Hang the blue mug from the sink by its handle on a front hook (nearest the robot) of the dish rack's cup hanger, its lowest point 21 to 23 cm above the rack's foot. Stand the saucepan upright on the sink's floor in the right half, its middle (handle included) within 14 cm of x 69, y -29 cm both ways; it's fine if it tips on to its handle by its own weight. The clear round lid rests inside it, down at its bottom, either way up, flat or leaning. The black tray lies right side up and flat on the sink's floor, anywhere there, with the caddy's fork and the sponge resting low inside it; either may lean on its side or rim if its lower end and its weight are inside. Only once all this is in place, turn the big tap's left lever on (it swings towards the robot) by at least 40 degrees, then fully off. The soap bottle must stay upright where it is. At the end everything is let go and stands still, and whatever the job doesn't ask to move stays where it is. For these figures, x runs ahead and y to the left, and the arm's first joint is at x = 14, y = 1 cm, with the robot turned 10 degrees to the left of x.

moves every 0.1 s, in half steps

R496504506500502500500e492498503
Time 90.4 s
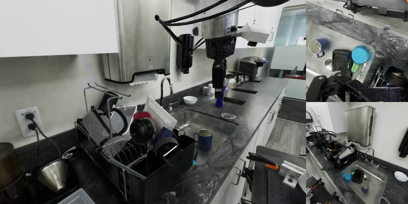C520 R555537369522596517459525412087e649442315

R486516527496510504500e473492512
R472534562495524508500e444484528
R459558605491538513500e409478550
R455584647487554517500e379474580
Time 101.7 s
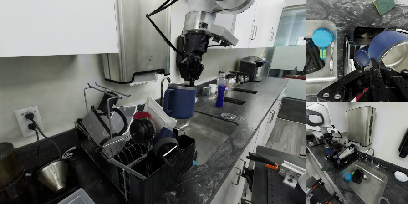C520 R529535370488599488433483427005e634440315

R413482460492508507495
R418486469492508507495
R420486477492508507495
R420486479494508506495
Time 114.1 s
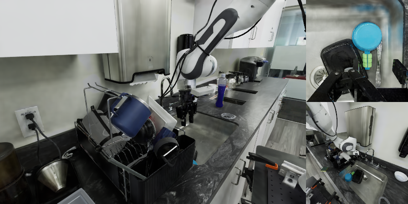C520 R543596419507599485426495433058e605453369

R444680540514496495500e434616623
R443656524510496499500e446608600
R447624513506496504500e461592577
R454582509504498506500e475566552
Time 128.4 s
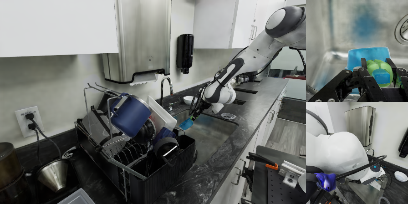C520 R573621492467591526438500422035e635487406

hold
hold
hold
hold
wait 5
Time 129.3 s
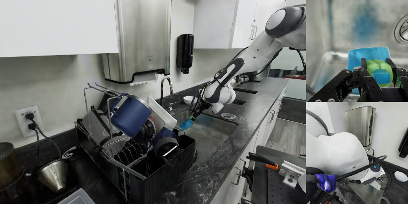C520 R572622492467591526438500421035e635487406

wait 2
R498514504
R497532510
R504538504
R512544499
R519540491
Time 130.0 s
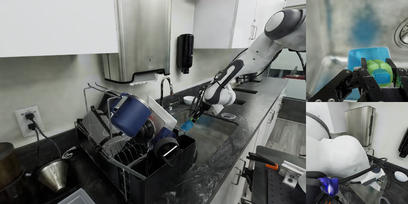C520 R574625491467591524438499421035e635489407

R523534488
R525528486
R527524482
R531526476502502498490
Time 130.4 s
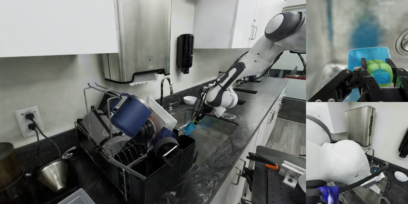C520 R577628489468592524438499421035e636490407

R532528474500502494490
R536534470495500490490
R542538465493500486490
R546542463491500483490
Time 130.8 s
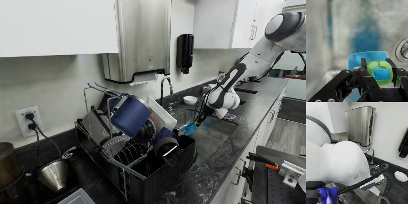C520 R581631487470593522438499421035e636490407

R546546461489502481490
R544546461487502479490
R540546461485504479490
R536544466485504479490
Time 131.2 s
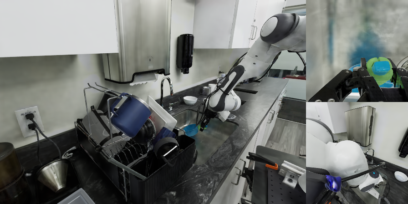C520 R586637483478596517439500420035e633490407

R532542470485506481490
R525532480489506485490
R521532483489506487490
R519534485489506487490
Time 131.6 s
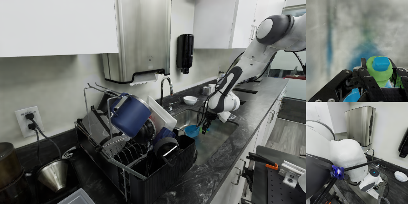C520 R589641479485598512440500420035e629490407

R519536487491506487490
R513532491493506490490
R512532493493506492490
R511534491493506492490
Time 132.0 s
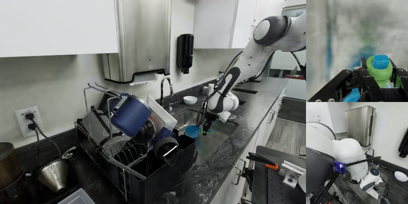C520 R591643478490599508440500420035e626491407

R513536491493506492490
R513538491493506490490
R511538491493506490490
R508532493495506492490
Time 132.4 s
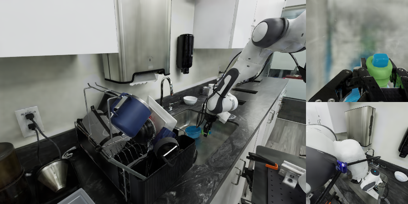C520 R592645477493600505439500420035e625492408

R506526496498506494490
R504524498498506496517
R504522498500506498517
R504520498500506498517
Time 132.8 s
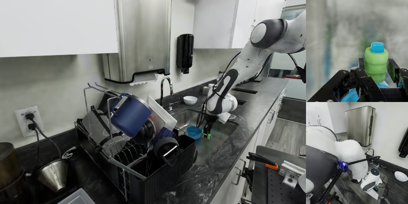C520 R593647476494600504439500421046e624493408

R500516500500504498510
R496510502
R496502506
R498498504
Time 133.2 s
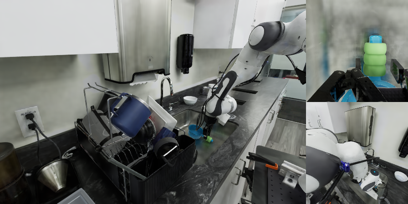C520 R593649476495600504437500422052e623495409

R500496504
hold
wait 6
R502472496
R504444496
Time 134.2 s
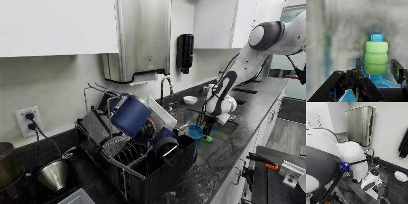C520 R593648477495600505438501422052e623494408

R504412494
R505388486
R505364478494500498494
R506352472492500497494
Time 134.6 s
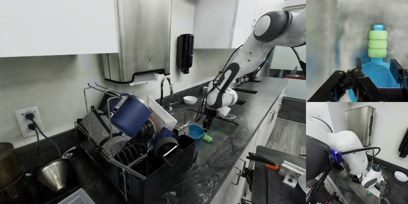C520 R593638480495600507437502422050e624487406

R504342470490502495490
R504340468490502495495
R508342465490502495491
R512344465490504497495
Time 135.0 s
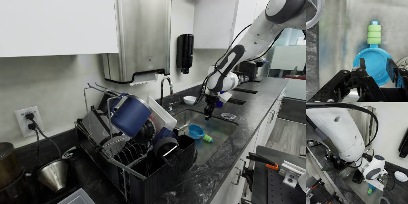C520 R594613481499600505438503422037e626471396

R544368471490504499493
R573388475490502499500
R593432480490500501500
R595466482490498505500
